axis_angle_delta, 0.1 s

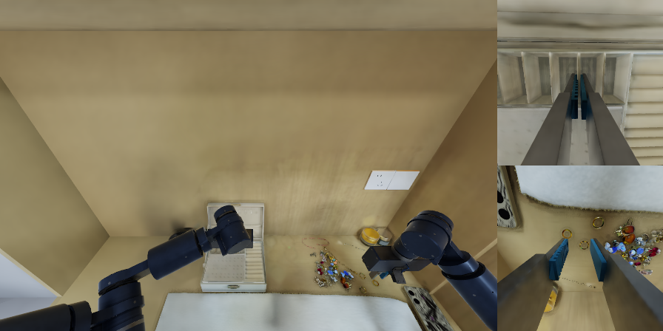R 449 -455 73, 9 0 -100, 0 100 0, 28. L 558 63 54, 26 -1 -97, -1 -100 1, 3. Base. Camera 145 1 716, 85 0 -52, 0 -100 0

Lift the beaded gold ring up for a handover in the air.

right rotation: -0.02 0.64 0.77 0.1
left position: 0.1 0.1 -0.2; rotation: 0.28 -0.85 0.44 0.2; gripper: 0.0
base: 0.0 0.0 0.0
